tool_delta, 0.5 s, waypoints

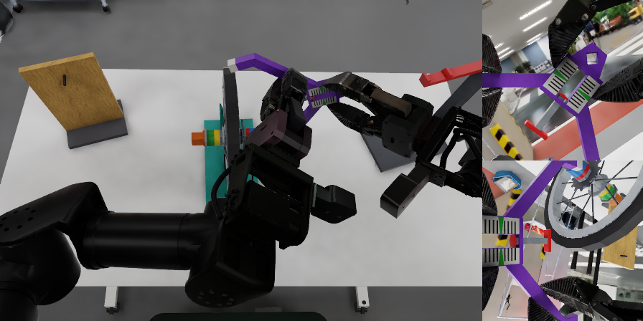R 160 514 370, -71 29 64, -33 -94 6, 54. L 81 465 364, 16 22 96, -53 84 -11, 16. Camera 861, 2 90 42, 100 -3 0

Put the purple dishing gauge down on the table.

R499499500500500500459 L499500499501500499527
